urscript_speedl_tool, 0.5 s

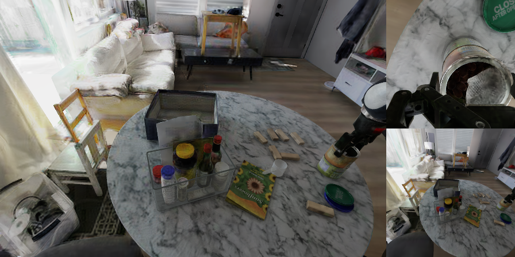R 575 460 473, 0 100 1, -95 1 -32, 87. Camera 566, 3 62 78, 100 -5 0

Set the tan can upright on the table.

speedl(in_tool([-0.006, -0.001, 0.000, 0.00, 0.00, 0.00]), a=5)
rq_move(1)
